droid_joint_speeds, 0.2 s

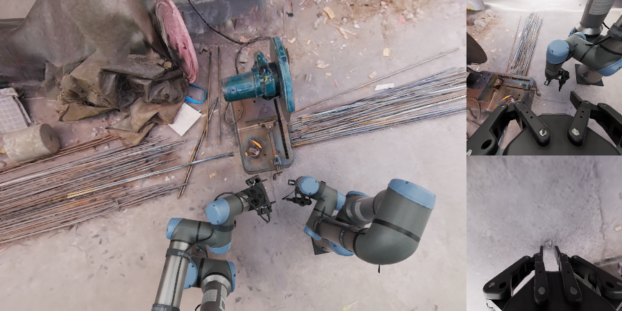R joints -39 -98 -161 -16 83 -111, 262 -270 62, 5 -14 -99, 31 94 -12, 27. L joints -108 -67 -139 -38 51 52, 253 -66 367, 12 -70 -71, -98 -17 0, 87. Camera 252 84 1467, 15 -3 -99, -18 -98 0

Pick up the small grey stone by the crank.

[0.00, -0.06, -0.01, 0.07, 0.00, 0.00, 0.69, 0.00, 0.00, 0.00, 0.00, 0.00, 0.00, 0.00]
